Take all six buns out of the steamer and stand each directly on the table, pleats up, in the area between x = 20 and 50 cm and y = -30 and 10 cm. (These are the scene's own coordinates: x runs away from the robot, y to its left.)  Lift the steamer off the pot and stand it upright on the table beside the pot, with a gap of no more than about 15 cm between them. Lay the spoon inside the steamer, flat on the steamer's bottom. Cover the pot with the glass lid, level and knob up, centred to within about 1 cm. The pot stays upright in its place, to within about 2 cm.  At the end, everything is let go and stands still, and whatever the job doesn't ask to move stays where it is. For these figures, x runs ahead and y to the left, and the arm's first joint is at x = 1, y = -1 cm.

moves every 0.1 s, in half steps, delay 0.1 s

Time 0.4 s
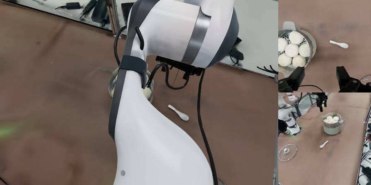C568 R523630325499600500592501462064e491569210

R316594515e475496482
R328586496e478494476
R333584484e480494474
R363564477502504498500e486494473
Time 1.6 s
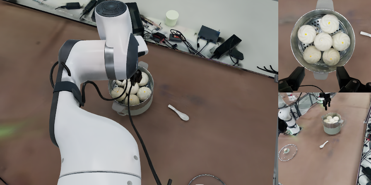C568 R479653328499600499592501461064e484568209

R500498496
hold
R504502502
R504502504
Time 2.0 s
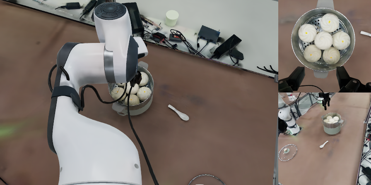C568 R479652327499600500592501461064e485568207

R502500504
R502500504
R502500504
R502500504
R502500504
R500500504
R500500504
R500500504
R500500504
R500500504
R500500504
R500500504
R500500504
R500500504
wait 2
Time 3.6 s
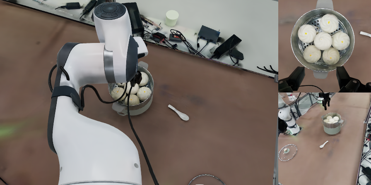C568 R479652327499600501592501461064e485568207

hold
hold
hold
hold
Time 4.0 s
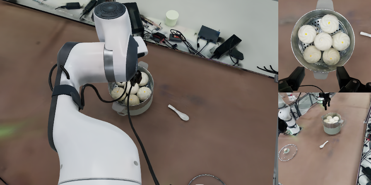C568 R479652327499600500592501461064e485568208

hold
R504520502504512504500
R507542509509524509500
R513562513513534513500
R513578511517540517500
R511582507516542521500
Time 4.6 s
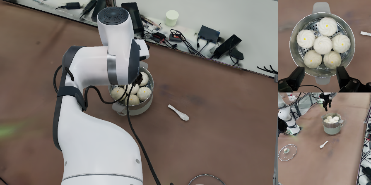C568 R481657330499600505587503451064e485568208

R510580505518544526500
R510576503516544527500
R510572501516546527500
R512574503516544527500
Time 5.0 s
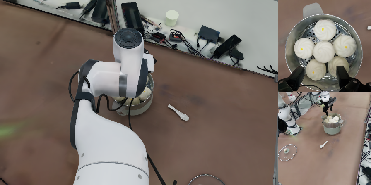C568 R483668333492599513575514435064e486568208

R512572503516542527500
R510556501512532521500
R510552499507522515500
R506544500505514510500
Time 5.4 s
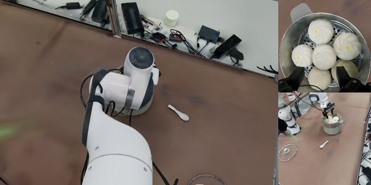C568 R484678334486597521561525425064e486568209

R504538502503510508500
R506536504503508508500
R506532502503506508500
R506528502503506506500
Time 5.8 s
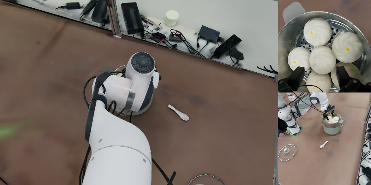C568 R484683335485596522557526422064e486569211

R506524500505504506500
R506522500505502506500
R506522498505502506500
R506520497503502506500
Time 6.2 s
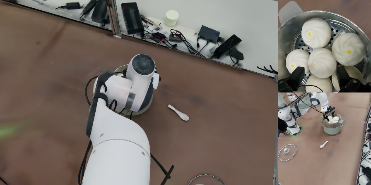C568 R485687336485596522556527422064e485569214

R506514495504502504500
R506510495504502504500
R506504495506502504500
R504504494506502504500
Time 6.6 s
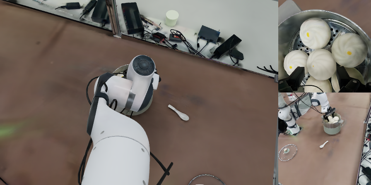C568 R485688336485596522556527421064e485570215

R504504494503502506500
R505504492
R505500492
R502498496
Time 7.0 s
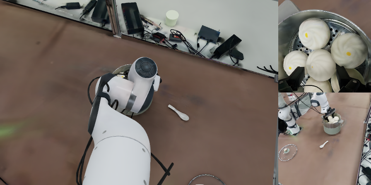C568 R485689336483596523555529421064e485570215

R498496496
R494494498
R494494498
R496494498
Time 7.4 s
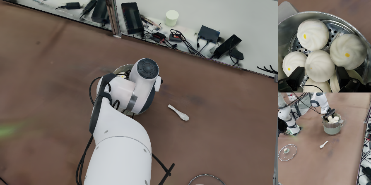C568 R486690336483596524554529421064e486570215

R498494498
R498494496
R500496496
R498498496
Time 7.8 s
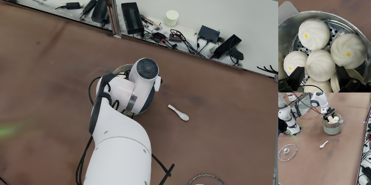C568 R486689336483596524554529421064e486570215

hold
hold
hold
hold
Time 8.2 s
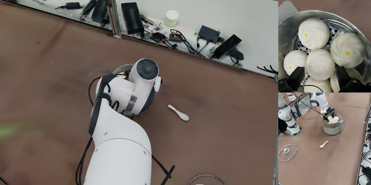C568 R485689336483596524554530422064e486569214

R500510500
R500520500
R500528500
R502532504
R501534510504498500500
R501536514508498503500
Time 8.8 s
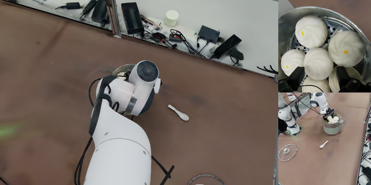C568 R485690335482595524554530421064e486569214

R501536514506498500500
R501538514506500502500
R499538516508500503500
R499536516506500502500
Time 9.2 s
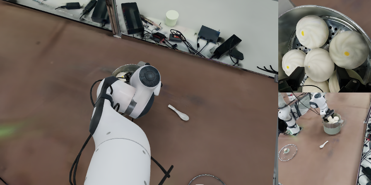C568 R484692335479594528553535423064e486570214

R499538516506500502500
R499538518506500502500
R501534516
R503530514
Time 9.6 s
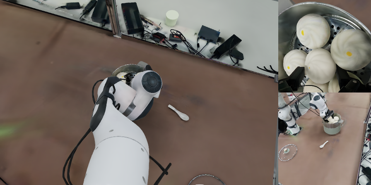C568 R483694336476592532552540425064e485570215

R503526512
R503522512
R503520512
R503518512
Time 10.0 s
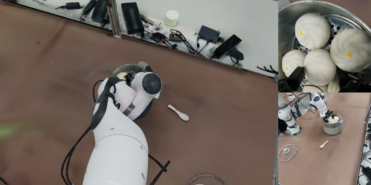C568 R483695337476591533552541425064e485570216

R503514510
R503510510
R503504508
R503502506
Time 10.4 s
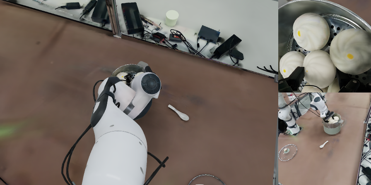C568 R483697338477592533552540425064e485571218

R502500502
R502498500
R502496498
R502496498
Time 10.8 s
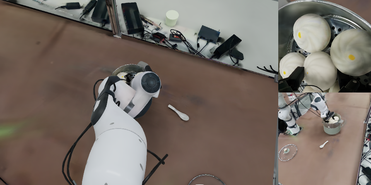C568 R484698338477592533552540425064e485571219

R502496498
R502496498500500500460
R502496498500500500460
R500498498500500500460
R501502492498500500460
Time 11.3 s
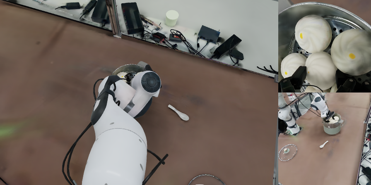C568 R484697339477591533552540425056e485571219

R501506490498498500460
R499506488498498500460
R499506488498500500460
R499506488
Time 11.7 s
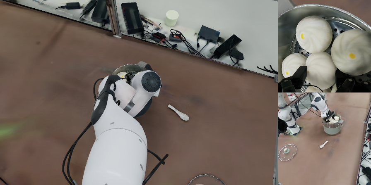C568 R484696340477591534553541425055e485571219

R499506488
R499506488
R499506488
R499506488
R499506488
R499508488
R499508486
R499508486
R499508486
R499508486
R499508486
R499504484
R501500484
R501496482
R502494480
R502490480
R504486478
R504476476
R506466472
R509448467
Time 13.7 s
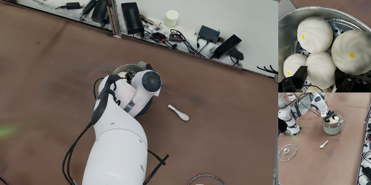C568 R484695340477591534552541425053e485571218

R511430463
R516396455
R520372449
R529352434498498500490
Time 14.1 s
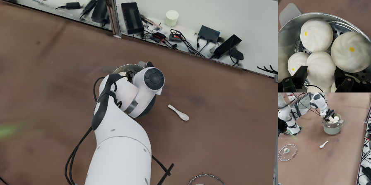C568 R486688338477591533553540425052e486569213

R537344421500496502490
R544370407500494504490
R546400399500492504490
R547430395500490502490
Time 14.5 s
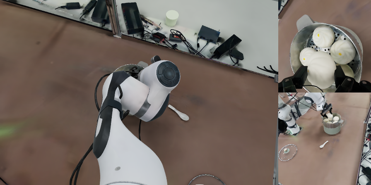C568 R492668332474590534554543427052e489567198

R531462412500492500490
R531484410500492498490
R534496404500490498490
R543502393500488500490
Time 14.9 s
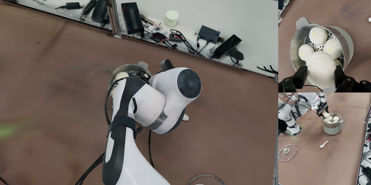C568 R498662322471589534555545430052e490567187

R534498408500490500490
R534510408502490500490
R529524410502488500490
R530538404502486502490
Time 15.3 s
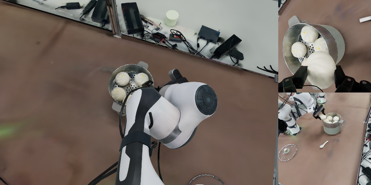C568 R505664313468589534558546433052e491567181

R521532417502490502490
R518540425502490502490
R512548431504490502490
R514562431504488502490
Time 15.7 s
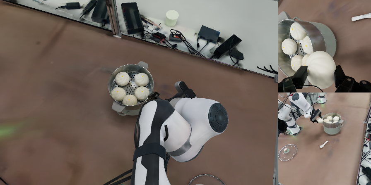C568 R511671304466588533560547436052e493568177

R509550445504492502490
R506556454506492504490
R501562464508492505490
R501576468507490507490
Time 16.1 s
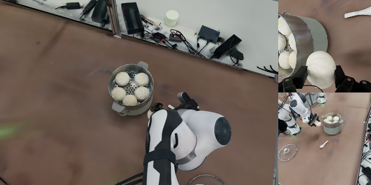C568 R515680296463587532563548439052e494568176

R496564476506494504490
R495574482504492504490
R493582489504492504490
R493594489504490504490
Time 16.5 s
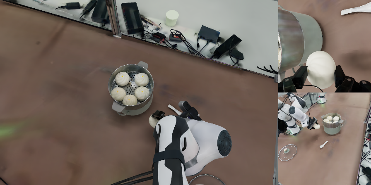C568 R517689292460585533564552444052e496568179

R495580492502492502490
R497586492500492502490
R494588496502492502490
R494594498502492504490
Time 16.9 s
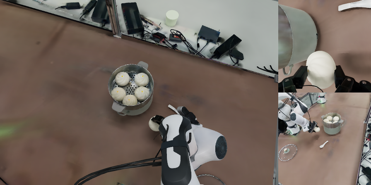C568 R517701290456583534565555448052e498568189

R498578498500494500490
R502582498498492500490
R500584502500490502490
R496566504500492504490
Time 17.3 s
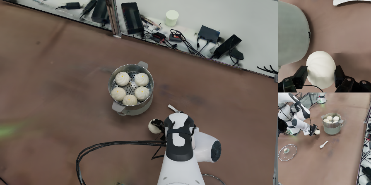C568 R517713289455582535566557452052e497568203

R491564507496494502490
R485558513496496502490
R476546518
R472540518
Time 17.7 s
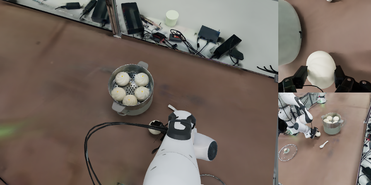C568 R517722289454582534567557453052e495571218

R475528514
R479518510
R483508509498498502514
R483502509500500504513
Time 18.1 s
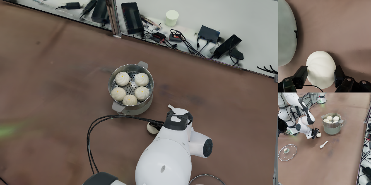C568 R516727290454582533568557453052e493574225

R483498507500500504513
R483496507500500504510
R484498505
R484498505
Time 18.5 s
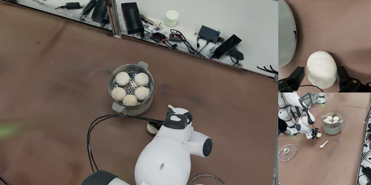C568 R516727291454582533568557453064e492574225

R486498505
R490498503
R496500502
hold
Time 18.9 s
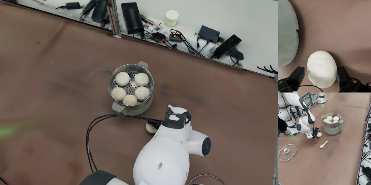C568 R514727291453582533568558454064e492574225

hold
hold
R513472491
R523444484
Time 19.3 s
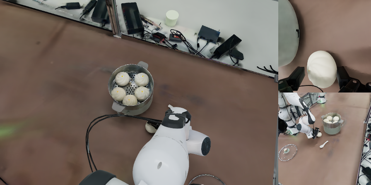C568 R514727291453582533567558453064e492574225

R519400488495500492500
R508360497493498487500
R489326515490500475500
R474354518499500482500
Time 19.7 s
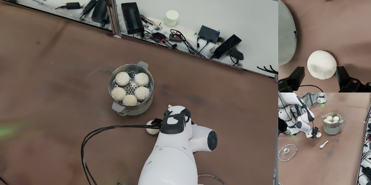C568 R519719289457587524570549448064e494571215

R469354515498502474500e527484297
R471356506491500467500
R482348505483500459500
R474344522480500454500
